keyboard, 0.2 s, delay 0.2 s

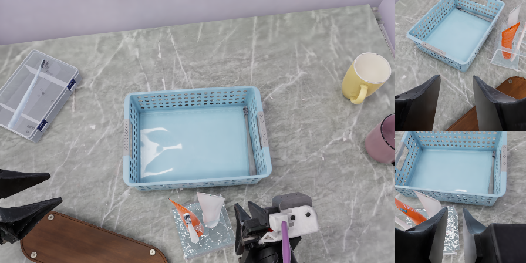R 79 557 99, -24 28 93, 97 11 22, 20. L -232 520 121, 81 21 55, 56 0 -83, 44. Camera 743, 0 92 39, 100 0 0

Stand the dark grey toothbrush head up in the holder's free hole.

R> d9 r1 w29 k8 e2 l1 z24
